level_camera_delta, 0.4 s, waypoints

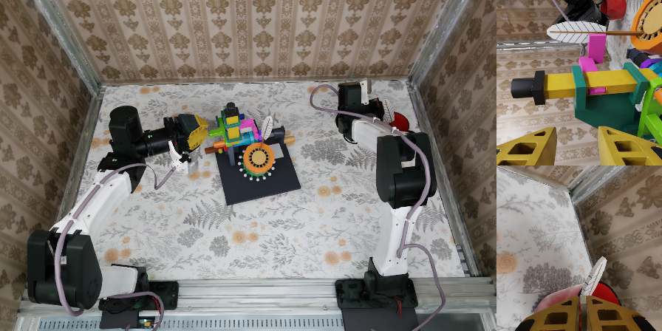R 372 845 679, 69 44 58, 67 -70 -26, 3. L -125 687 499, 90 15 42, -14 99 -6, 26. Camera 965, -2 87 50, 100 2 0

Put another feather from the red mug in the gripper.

R440363470490493501497 L500500500500500500499
